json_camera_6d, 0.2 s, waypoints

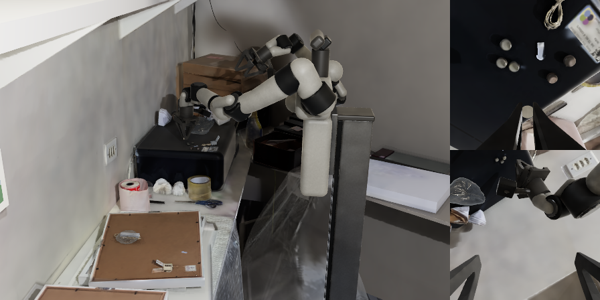R 68 -307 2077, -78 56 29, -42 -13 -90, 90. L -161 -55 2163, -6 92 39, 58 35 -74, 10. Camera 905, 0 -94 -34
{"right": {"position": [0.068, -0.307, 2.077], "rotation": [0.466, 0.821, -0.331, -0.419, -0.125, -0.899], "gripper": 0.090}, "left": {"position": [-0.161, -0.055, 2.163], "rotation": [0.815, -0.181, 0.551, 0.577, 0.349, -0.739], "gripper": 0.010}}

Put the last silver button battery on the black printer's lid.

{"right": {"position": [0.068, -0.307, 2.077], "rotation": [0.466, 0.821, -0.331, -0.419, -0.125, -0.899], "gripper": 0.090}, "left": {"position": [-0.164, -0.051, 2.161], "rotation": [0.799, -0.188, 0.571, 0.598, 0.338, -0.727], "gripper": 0.000}}
